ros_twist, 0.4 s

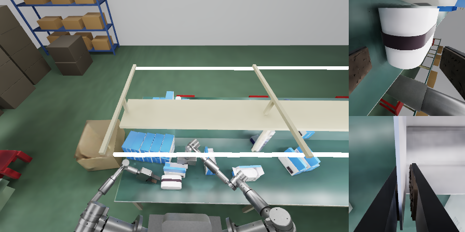R 472 -36 108, 0 3 -100, 8 100 3, 5. L 361 203 75, -19 -88 -44, 0 -45 89, 76. Camera -63 32 1364, 66 2 -75, 2 -100 -1

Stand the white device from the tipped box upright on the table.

right_twist: {linear: {x: 0.004, y: 0.002, z: 0.005}, angular: {x: 0.00, y: -0.01, z: 0.00}}
right_gripper: {position: 0.000}
left_twist: {linear: {x: -0.005, y: -0.038, z: -0.016}, angular: {x: 0.00, y: -0.01, z: 0.01}}
left_gripper: {position: 0.078}
